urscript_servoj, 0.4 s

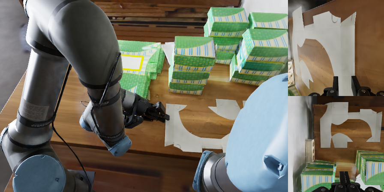R joints 69 -102 75 -65 -90 159, 389 -308 509, 0 0 -100, 0 100 0, 0. L joints 46 -53 147 -227 -123 122, 311 -21 29, 0 -78 -63, 0 63 -78, 23. Camera -104 4 768, 58 8 -81, 9 -100 -3
servoj([1.2121, -1.7794, 1.3097, -1.1280, -1.5779, 2.7831]) # right
rq_move(254) # right
servoj([0.7949, -0.9265, 2.5694, -3.9569, -2.1478, 2.1219]) # left
rq_move(187) # left

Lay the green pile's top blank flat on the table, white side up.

servoj([0.8703, -1.0310, 2.6140, -3.8345, -2.1847, 2.2031]) # left
rq_move(184) # left
